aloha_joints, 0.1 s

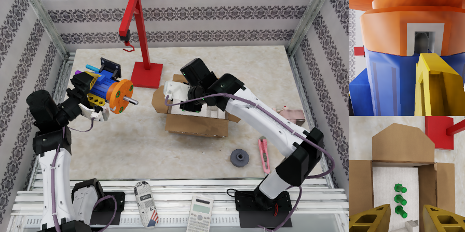R joints 44 92 92 -54 2 -43, 300 -19 250, 45 38 -81, 89 -15 43, 30. L joints 19 48 46 -11 50 99, 291 257 329, 82 -55 -15, -13 8 -99, 86. Camera -169 3 956, 49 2 -87, 0 -100 -2
[0.340, 0.830, 0.807, -0.195, 0.880, 1.730, 0.92, 0.773, 1.604, 1.611, -0.947, 0.038, -0.752, 0.32]

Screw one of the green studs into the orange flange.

[0.341, 0.841, 0.808, -0.189, 0.928, 1.723, 0.49, 0.758, 1.779, 1.789, -1.105, 0.122, -0.745, 0.33]
